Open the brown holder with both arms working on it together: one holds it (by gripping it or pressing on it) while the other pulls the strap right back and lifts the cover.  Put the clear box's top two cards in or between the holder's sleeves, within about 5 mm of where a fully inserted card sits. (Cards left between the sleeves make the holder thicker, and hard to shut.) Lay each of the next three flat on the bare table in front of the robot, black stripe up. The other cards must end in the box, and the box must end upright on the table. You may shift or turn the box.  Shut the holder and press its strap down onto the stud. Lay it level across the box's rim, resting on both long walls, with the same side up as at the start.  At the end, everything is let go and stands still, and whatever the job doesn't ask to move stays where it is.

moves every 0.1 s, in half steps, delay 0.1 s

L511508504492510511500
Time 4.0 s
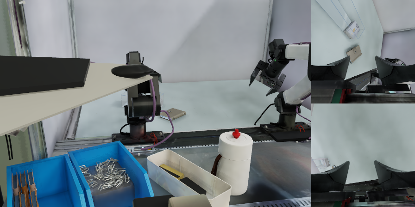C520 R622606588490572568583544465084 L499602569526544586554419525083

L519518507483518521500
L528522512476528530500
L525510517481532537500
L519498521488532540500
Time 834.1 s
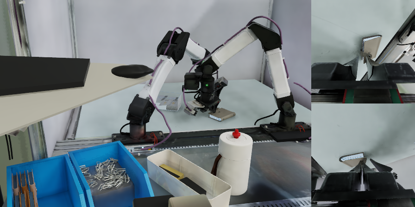C520 R566630569509595530440481578000 L571629580545585474557449435025

R511526480488500498500
R512526484488502498500
R512526484486502498500
R512526484486502498500
R512526482488500498500
R511526480488500498500
R511526480488500498500
R512526482486502498500
R512526484486502498500 L504506497
R512526482488502498500 L503512493498500500500
R512526482488500498500 L505518491
R511524480488500498500 L505522491498502502500
R512526482486502498500 L503524492
R512526482486502498500 L501524490
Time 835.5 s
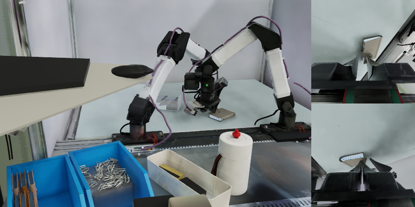C520 R566630569509595530440481578000 L571630580546585474557449435025

R508518487490500497500 L501524490
R504510489493500497500 L501524490
R501502494496500499500 L501524490
R500496500500500498500 L501524490
R496490501 L501524490
R496484499 L501524490
R498474498 L501524490
R497464496 L501524490
R501454496 L501524490
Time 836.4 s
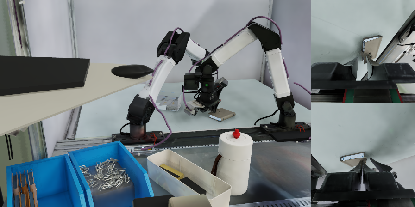C520 R567630568510595529440482578000 L571630580546585474557449436025

R503446495 L501524490
R510446499503498506500 L501524490
R516446500505498507500 L501522490
R511450504505500509500 L501524490
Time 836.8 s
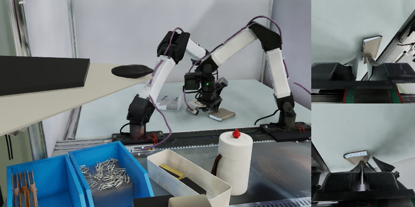C520 R568628567513595527440485578000 L571630580546585474557449436025

R517460508505500507500 L501524490
R524472511 L501522490
R528478512 L501524490
R518474512505498503500 L501524490
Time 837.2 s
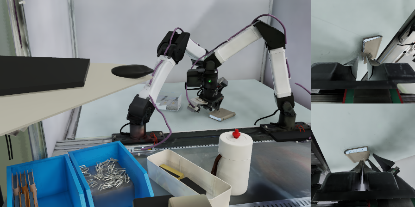C520 R570626566511595528440484578000 L571630580546585474557449436025

R513472518505498507500 L501524490
R511472523505498507500 L501524490
R511474523505498507500 L501524490
R505476519505496507500 L501524490
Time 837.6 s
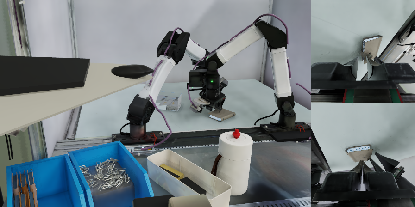C520 R573626567512595527440485579000 L571630580546585474557449436025

R500478516505496507500 L501524490
R498478514505496507500 L501524490
R498476514505496507500 L501524490
R498476514505496507500 L501524490
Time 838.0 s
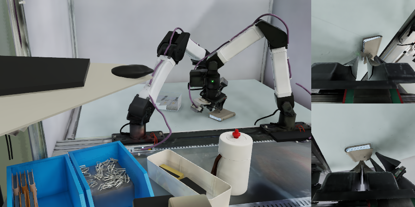C520 R573626567512595527440485579000 L571630580546585474557449436025

R500476514505496507500 L501524490
R500476514505496507500 L501524490
R500478512505496505500 L501524490
R497484510505498503500 L501524490
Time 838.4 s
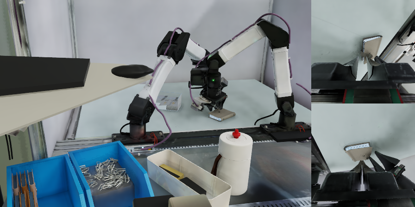C520 R573624568510596528440483578000 L571630580546585474557449436025

R499494506 L501524490
R501498506 L501524490
R501500504 L501524490
L501524490
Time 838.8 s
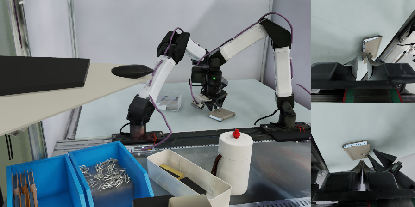C520 R573623569508595529440482578000 L571630580546585474557449436025

L501524490
L501524490
L501524490
L501522490
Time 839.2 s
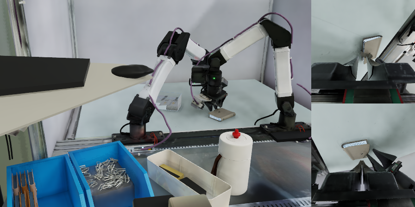C520 R573623569508595530440481577000 L571630580546585474557449436025

R499502506 L501524490
R498500514 L501524490
R497502519 L501524490
R493504521 L501524490
R488506516 L501524490
R486508512 L501524490
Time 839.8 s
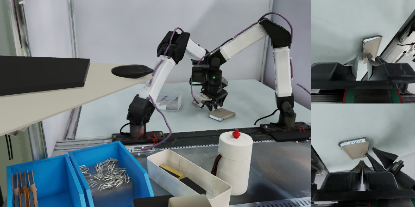C520 R575623571510595530441482578000 L571630580546585474557449436025

R485508508 L501524490
R485506506 L501524490
R486508504 L501524490
R488508504 L501524490
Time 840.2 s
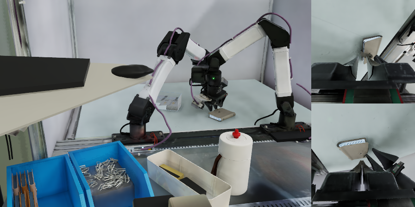C520 R574624572510595529440482578000 L571630580546585474557449436025

R492512499498498500500 L501524490
R495516497496498499500 L501522490
R499520492493498497500 L501524490
R503522490491500495500 L501524490
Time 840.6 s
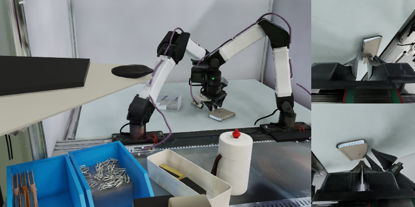C520 R574624572509595530440481578000 L571630580546585474557449436025

R504524487491500495500 L501522490
R504524487489500496500 L501524490
R504522487492500497500 L501524490
R504520487492500497500 L501524490
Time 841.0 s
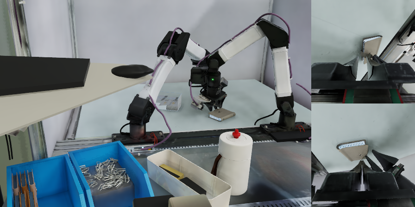C520 R574625572510595529440483578000 L571630580546585474557449436025

R504520487492500497500 L501524490
R504520487492500497500 L501524490
R504520487492500497500 L501524490
R504520487492500497500 L501522490
R504520489492500497500 L501524490
R504518489492500497500 L501524490
R504518489492500497500 L501524490
R504518489493500497500 L501522490
R504518489493500497500 L501524490
R504518489492500497500 L501524490
R504518489493500497500 L501522490
R504518489493500497500 L501524490
R504518489493500497500 L501524490
R504518489493500497500 L501524490
R503508493498500500500 L501524490
R500500500502498502500 L501524490
R498496500 L501524490
R496492501 L501524490
R492492501 L501524490
R488492502 L501522490
R488492502 L501522490
R486494502 L501522490
R486496502 L501524490
R486500502 L501524490
R486502502 L501524490
R486504502 L501522490
R486506500 L501522490
R486508500 L501524490
R488510498498500502500 L501522490
R485512496 L501522490
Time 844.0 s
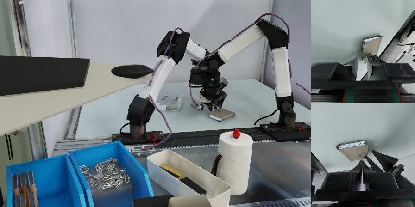C520 R574625572511595530439483578000 L571630580546585474557449436025

R485514496497500505500 L501522490
R485516496495500505500 L501524490
R485516496495500505500 L501524490
R485516496495500505500 L501522490
R487516494495500505500 L501524490
R485516494495500505500 L501522490
R487516496495500505500 L501522490
R487516496495500505500 L501524490
R485516494495500505500 L501524490
R485516494495500505500 L501524490
R485516496495500505500 L501524490
R487516496495500505500 L501524490
R485516494495500505500 L501522490
R485516494495500505500 L501524490
R485516496495500505500 L501524490
R492524489490500503500 L502532488
R499530482488502504500 L504542485499502504500
R502548471480502503500 L505558479499504508500
R504566461474504504500 L506576473497506510500
R507584450468504503500 L507594465498508514500
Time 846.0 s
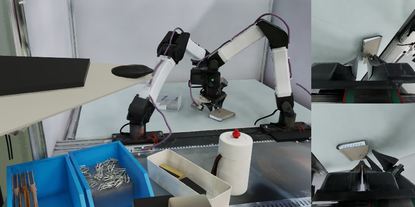C520 R574625572511595530439482577000 L571630580546585473557449436025

R508600442462504504500 L510612456496510517500
R508614432456506504500 L509628448497512519500
R509626424452506503500 L508644442497514521500
R509622426452506503500 L508642442497514521500
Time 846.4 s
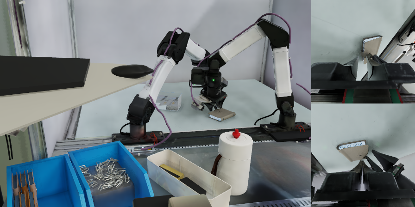C520 R574625572509595530439481577000 L571630580546585473557449436025

R509622426452506503500 L510634446499514518500
R507620426452508503500 L510632446499514518500
R508620428452508505500 L511632448499514520500
R506618428452508505500 L511630448499514520500
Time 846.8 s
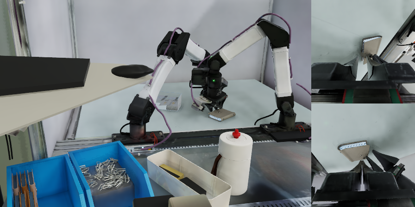C520 R574626572510595530439482577000 L572630580547584473557448436025

R500500500500500500500 L500500500500500500500
R500500500500500500500 L500500500
R496492499 L499510496
L499512496
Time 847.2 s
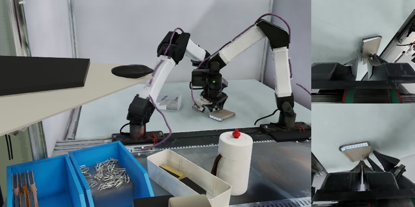C520 R575627571511595530439482577000 L572630579547584473557448437025

L499512496
R507524481488502498500 L498538488499504508500
R513546466475504498500 L497566478500506514500
R520570446465508495500 L493592469499508518500
R530592429454510493500 L492618459498512525500
R528590429455510495500 L492616459498512525500
R534606414447512494500 L489634451498514527500
R539620397436514493500 L486650443498516531500
R540618399436514493500 L486648445498516531500
R540618399438514493500 L488642449500514528500
R538616399438514493500 L488640449500514528500
R538614401438514493500 L488640449500514528500
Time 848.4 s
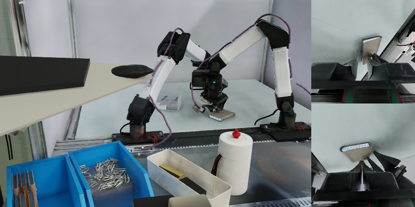C520 R575627571511595530439483577000 L572631579547584472557448437025

R538614401438514493500 L486640449500516528500
R536612402438514493500 L486640449500516528500
R536610402438514493500 L486638449500516528500
R536610404438514493500 L486638449500516528500
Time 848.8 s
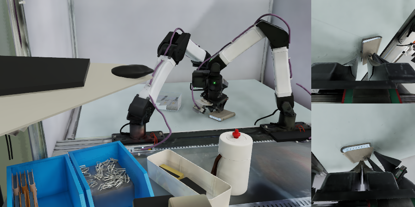C520 R575628570511595529439483577000 L572631579547584472557447437025

R534608404440514493500 L487638451500514528500
R532604404441514495500 L485636452500514528500
R531596409443514496500 L483634454500514528500
R531594409443514496500 L483634454500514528500
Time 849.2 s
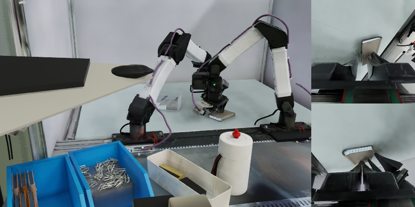C520 R576630570512595528438485577000 L573632579547584472557447436026

R531594409443514496500 L483632454500514528500
R500500500500500500500 L500500500500500500500
hold
R502504498 L497512494
R506500497 L495514495
R503492495 L493510497
R503486493 L492504497
R496462486 L486496500
R493440481 L481486505
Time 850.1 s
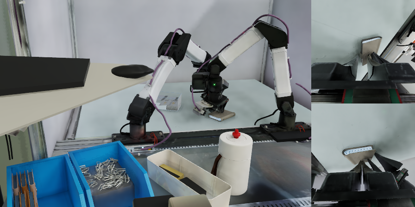C520 R576630570512595528438485577000 L573632579547584472556447437026

R513422478 L477478505
R532408481 L475470506
R554400482505502503500 L471462506
R574412491505502505500 L471456508
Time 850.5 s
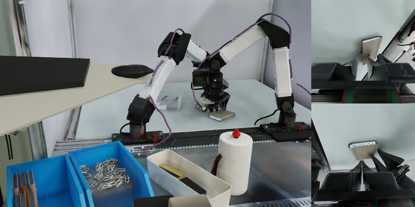C520 R578624567514596524438490578000 L572631579546584472556448436026

R592436496 L473454508
R607458502 L477452505
R607468511 L485454492503500508511
R601468515 L493454483508502513511
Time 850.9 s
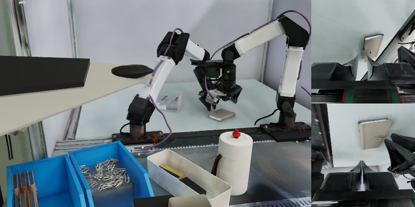C520 R591616566513596524440488579000 L569630581544585472557449436027

R597470516506496499500 L498452476515502518508
R595470516506494499500 L504446471517500520512
R595472516506492497500 L508440471519500521512
R597474516506492497500 L506432473521498521509
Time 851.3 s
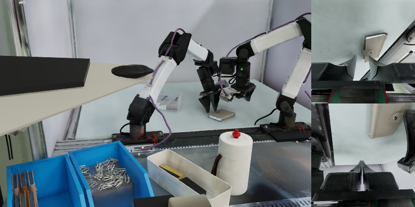C520 R605615567512596524442487580000 L569632578535590475559458432043

R599474516503492495500 L505428479523496519513
R599476516503490495500 L503428479525494519513
R597476514503490493500 L503430479525494519509
R568482506501488494500 L500432486520494511500
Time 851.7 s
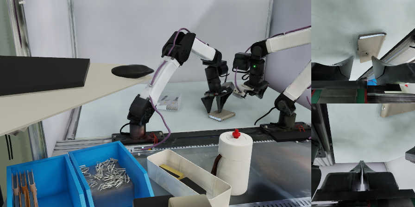C520 R620612570511596525444485581000 L571631574523596482562471427059

R559484505501486494500 L498436488518494510512
R553486504501484494500 L495438493518492510512
R557486506501488494500 L497438490518494510509
R553484504501488496500 L499438490515494508500
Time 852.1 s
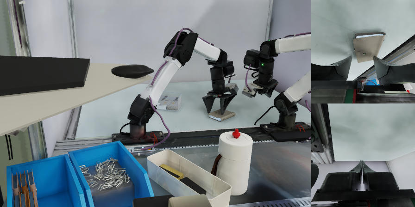C520 R630611571511596525443486581000 L572631572516598489563482425071

R541486504501488494500 L502438488515496504500
R533490501499488494500 L499440490512494502500
R522492501501488496500 L495442495510494503500
R514492500501490496500 L495444493511494504512
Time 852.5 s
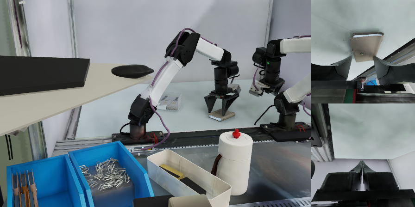C520 R636611572512596525442486580000 L573631571511599494563488424071

R508492499502492498500 L498446488513494506512
R504490499502494498500 L502448484515496508509
R506490497 L501452480516496510500
R506490497 L500454484516496510500
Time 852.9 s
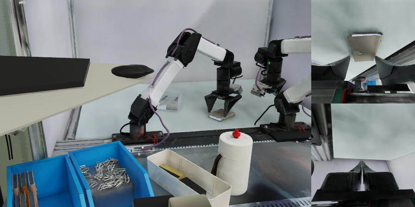C520 R637611572511596524440487579000 L573631569507600498563494423082

R506490499 L495454493511494506500
R506490499 L492454499508492503500
R504492499 L488456502504492501500
R502494502 L488458500502492502500
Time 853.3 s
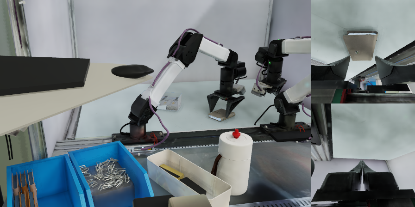C520 R637610572511596525439487578000 L574630568504600503563500422082

R502494502 L490458499502494502500
R501494504 L492460499
R501494504 L494468499
R501494504 L496474499
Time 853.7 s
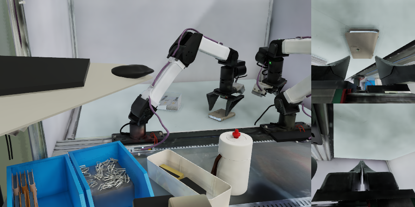C520 R638610571511596524439487578000 L573628568502600503565501424082

R501494504 L500480500
R501494504 L502490502
R499494504
R499496504 L502504502
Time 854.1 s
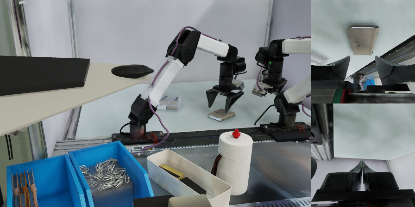C520 R638610571512596525439488578000 L573625567503600504565501424082

R498496502 L502504502
L502504502
L502504502
L502504502
L502504502
L502504502
L502504500
L502506500
L502516502
L505526503
L505536505
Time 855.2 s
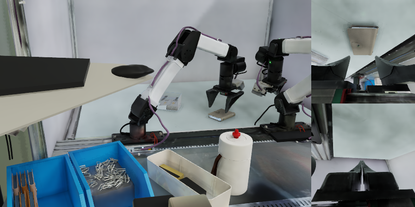C520 R638610572512596525439487578000 L573625567503600504565501424082

L505546503
L500554500
L495564497497502505500
L489568494495502507500
